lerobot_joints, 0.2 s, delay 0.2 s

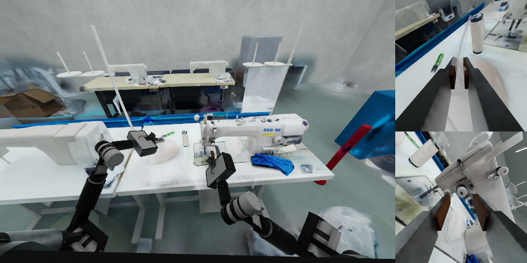R joints 129 -94 -146 -104 -41 73 -7, 601 -69 120, 100 8 0, 4 -50 87, 34. L joints -110 -91 118 -119 -14 75 17, 705 226 98, 70 -54 -47, -69 -68 -24, 9. Torso joints 458. Base. Head 0 37. Camera 126 -4 604, 79 3 -61, 2 -100 -2
{"right_j1.pos": 128.9, "right_j2.pos": -94.2, "right_j3.pos": -146.1, "right_j4.pos": -103.8, "right_j5.pos": -40.7, "right_j6.pos": 72.8, "right_j7.pos": -6.7, "right_grip.pos": 45, "left_j1.pos": -109.5, "left_j2.pos": -90.9, "left_j3.pos": 117.6, "left_j4.pos": -119.4, "left_j5.pos": -14.1, "left_j6.pos": 74.7, "left_j7.pos": 17.4, "left_grip.pos": 12, "t1.pos": 457.9, "forward.pos": 0.0, "left.pos": 0.0, "turn_left.pos": 0.0, "pan.pos": 0.0, "tilt.pos": 37.2}

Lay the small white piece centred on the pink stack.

{"right_j1.pos": 128.5, "right_j2.pos": -94.3, "right_j3.pos": -145.7, "right_j4.pos": -103.8, "right_j5.pos": -40.9, "right_j6.pos": 72.4, "right_j7.pos": -7.0, "right_grip.pos": 45, "left_j1.pos": -106.3, "left_j2.pos": -92.0, "left_j3.pos": 120.2, "left_j4.pos": -120.3, "left_j5.pos": -9.7, "left_j6.pos": 73.2, "left_j7.pos": 18.1, "left_grip.pos": 3, "t1.pos": 457.9, "forward.pos": 0.0, "left.pos": 0.0, "turn_left.pos": 0.0, "pan.pos": 0.0, "tilt.pos": 37.1}
